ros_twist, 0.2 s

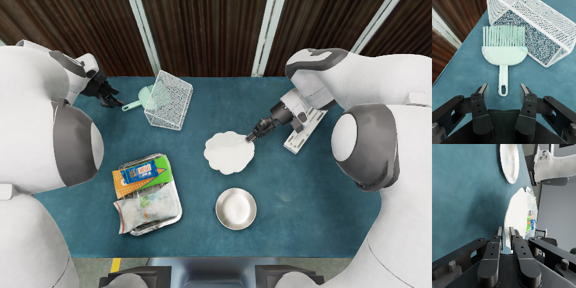R 489 -139 76, -46 76 -47, -24 40 88, 11. L 653 348 88, 20 -39 -90, -88 -47 0, 50. Camera 138 -15 843, 39 0 -92, -1 -100 0

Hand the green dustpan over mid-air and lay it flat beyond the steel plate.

right_twist: {linear: {x: -0.071, y: 0.008, z: 0.001}, angular: {x: 0.00, y: 0.01, z: 0.24}}
right_gripper: {position: 0.000}
left_twist: {linear: {x: -0.002, y: 0.000, z: -0.056}, angular: {x: 0.01, y: 0.01, z: 0.00}}
left_gripper: {position: 0.050}
